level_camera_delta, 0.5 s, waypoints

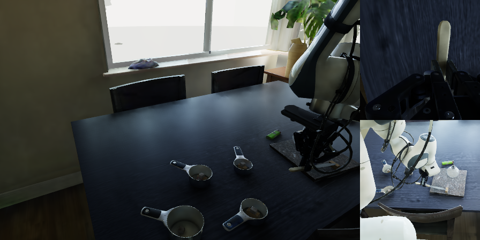R 376 423 536, -12 99 -7, -34 2 94, 13. Camera 483, 0 45 89, 100 0 0

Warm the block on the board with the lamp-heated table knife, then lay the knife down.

R501504505503501501487
